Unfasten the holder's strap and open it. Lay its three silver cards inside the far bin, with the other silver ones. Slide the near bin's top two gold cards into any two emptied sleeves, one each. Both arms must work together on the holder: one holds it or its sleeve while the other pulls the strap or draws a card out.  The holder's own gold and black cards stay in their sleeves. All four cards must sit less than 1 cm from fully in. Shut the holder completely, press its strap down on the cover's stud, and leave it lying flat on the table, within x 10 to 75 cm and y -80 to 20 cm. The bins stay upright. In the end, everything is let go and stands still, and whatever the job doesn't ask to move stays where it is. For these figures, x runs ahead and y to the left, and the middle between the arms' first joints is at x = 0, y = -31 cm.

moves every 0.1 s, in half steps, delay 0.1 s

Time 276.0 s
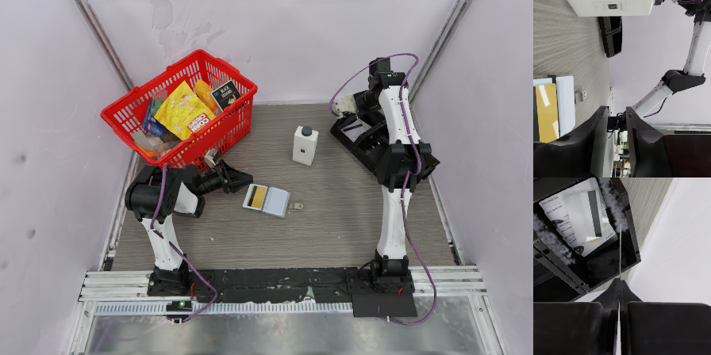C561 R581703434481588543469453583000 L481712370588506547506400500020

hold
R495528504
R493558508
R493560508
R494550512507500499500
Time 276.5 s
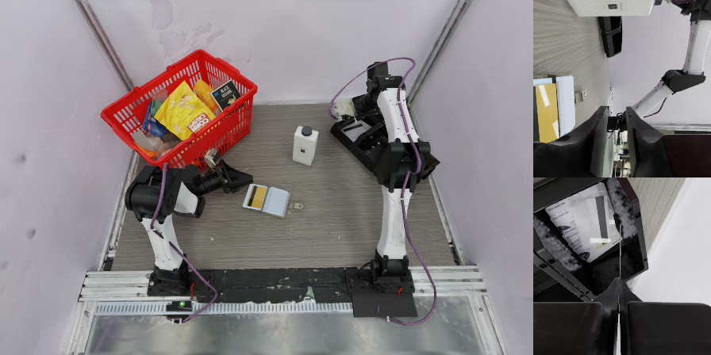C561 R581711433481590539469457585000 L481712370588506547506400500020

R493526523516498501500
R491524525516498501500
R492508522517498499500
R491498525518498501500
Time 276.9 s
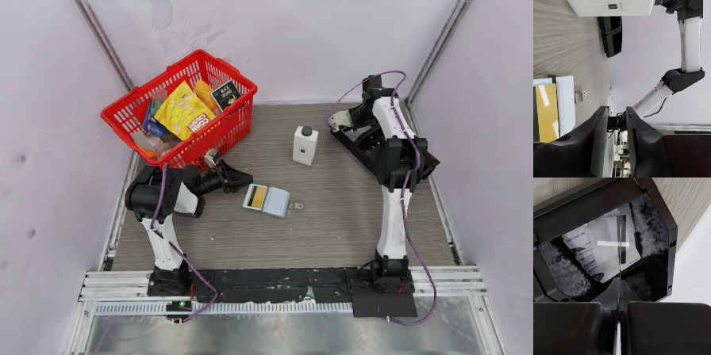C561 R581723432481591537469459586000 L481712370588506547506400500020

R492498519516498501500
R492486516516498501500
R491482515513498500500
R491484512513498500500
